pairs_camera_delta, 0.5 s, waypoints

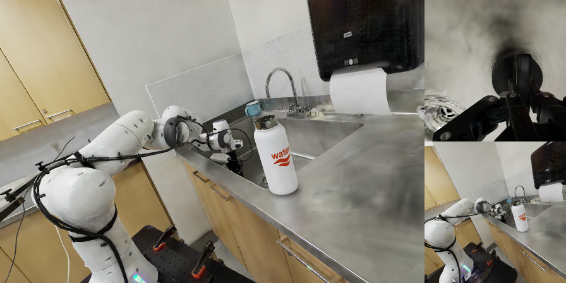R 149 197 1222, 33 90 30, -61 -4 79, 17. Camera 659, -33 -89 -31

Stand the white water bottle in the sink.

position x=+3 y=+4 z=+1 rotation rx=+0.5 ry=+0.1 rz=+0.1 grip=+24
